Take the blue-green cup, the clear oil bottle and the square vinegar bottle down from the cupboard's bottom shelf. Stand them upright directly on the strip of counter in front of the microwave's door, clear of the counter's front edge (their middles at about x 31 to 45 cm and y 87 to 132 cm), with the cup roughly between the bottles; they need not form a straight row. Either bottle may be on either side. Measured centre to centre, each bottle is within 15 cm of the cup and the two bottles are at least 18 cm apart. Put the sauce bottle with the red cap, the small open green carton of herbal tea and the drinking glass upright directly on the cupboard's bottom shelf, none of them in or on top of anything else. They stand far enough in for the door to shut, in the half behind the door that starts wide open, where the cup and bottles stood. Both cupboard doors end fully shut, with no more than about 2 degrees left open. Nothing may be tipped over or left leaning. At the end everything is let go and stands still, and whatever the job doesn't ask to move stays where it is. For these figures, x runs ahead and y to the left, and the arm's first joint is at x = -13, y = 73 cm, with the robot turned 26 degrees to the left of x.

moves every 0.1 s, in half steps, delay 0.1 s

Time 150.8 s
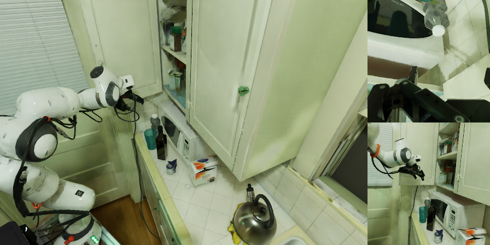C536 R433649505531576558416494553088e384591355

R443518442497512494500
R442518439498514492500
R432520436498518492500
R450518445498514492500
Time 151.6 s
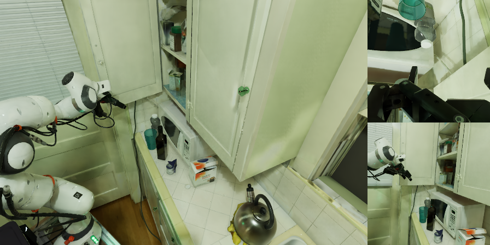C536 R410651496538573557420494560088e373595342

R452510458500520487500e457520465
R451508469501522485500e458516477
R437506477503524486500
R458506484502518488500
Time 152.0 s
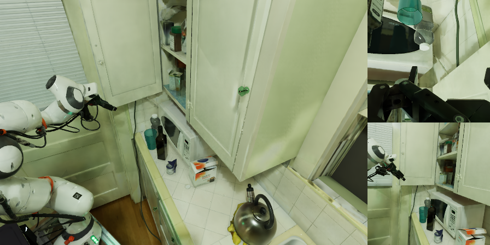C536 R400651493544570556424496565088e368597339

R460502499502520488500
R464500512500524487500
R470500518500522488500
R469500531499520490500
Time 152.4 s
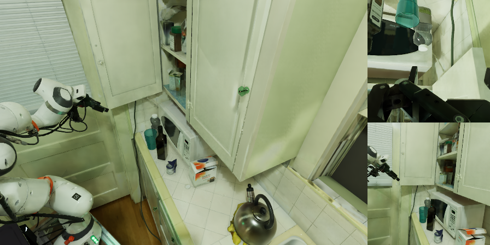C536 R390652492550567554429497570088e363598339

R479500539498518495500
R486502542497518496500
R490502540497516496500
R496502532496512495500
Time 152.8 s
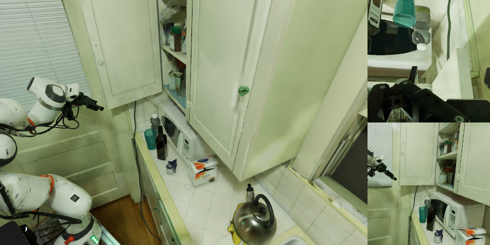C536 R384652496555566552433498574088e361597344

R499502527496510495500
R499502522497510496500
R500502521497510496500
R499504518497510496500
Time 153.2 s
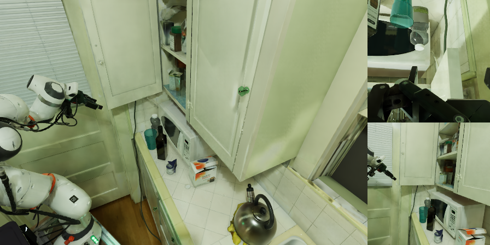C536 R382652500556566550435498576088e361596349

R499504518496510495500
R501502519496510495500
R506502515497508496500
R509502512497508496500
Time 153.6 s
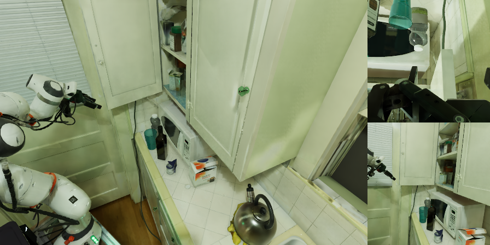C536 R380652502557566549436498577088e361595352

R512502507498508495500
R511500504498506495500
R511500504498506495500
R512500502498506495500
